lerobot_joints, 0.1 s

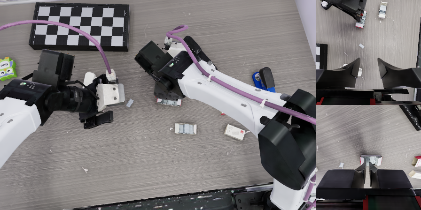R joints 38 120 88 -46 16 52, 344 -55 38, 32 -7 -94, -27 -96 -1, 11. L joints -19 96 64 -39 41 63, 299 109 101, 1 -71 -71, -100 -1 0, 61. Camera 120 11 733, 27 -5 -96, -12 -99 2
{"right_j1.pos": 37.8, "right_j2.pos": 120.1, "right_j3.pos": 88.4, "right_j4.pos": -45.7, "right_j5.pos": 15.6, "right_j6.pos": 52.1, "right_grip.pos": 12, "left_j1.pos": -19.1, "left_j2.pos": 96.4, "left_j3.pos": 64.4, "left_j4.pos": -38.8, "left_j5.pos": 41.0, "left_j6.pos": 63.0, "left_grip.pos": 68}

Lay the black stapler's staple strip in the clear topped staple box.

{"right_j1.pos": 37.5, "right_j2.pos": 121.3, "right_j3.pos": 87.9, "right_j4.pos": -45.2, "right_j5.pos": 15.2, "right_j6.pos": 51.9, "right_grip.pos": 6, "left_j1.pos": -19.1, "left_j2.pos": 96.4, "left_j3.pos": 64.4, "left_j4.pos": -38.8, "left_j5.pos": 41.0, "left_j6.pos": 63.0, "left_grip.pos": 70}
